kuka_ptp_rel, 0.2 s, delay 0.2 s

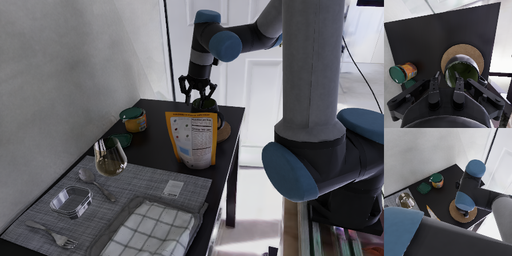R joints -230 -78 122 -141 -81 41, 454 -273 117, 19 1 -98, -98 0 -19, 38. Camera 173 506 536, 30 -79 -54, -94 -32 -6

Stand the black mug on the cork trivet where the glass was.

PTP_REL {A1 -0.17, A2 -1.11, A3 -0.49, A4 1.61, A5 0.04, A6 -0.18}
GRIP(41.6)
